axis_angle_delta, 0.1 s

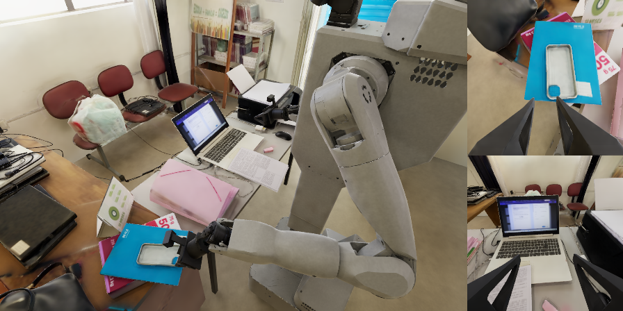R 449 -249 241, 93 1 -36, 0 -100 -1, 89. L 278 575 158, 55 33 -77, 52 -86 0, 38. Camera -76 785 939, 42 -62 -66, -82 -57 1

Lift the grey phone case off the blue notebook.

right position: 0.1 0.1 0.2
left position: 1.5 0.6 -2.4; rotation: -0.51 0.56 0.65 0.6; gripper: 3.8
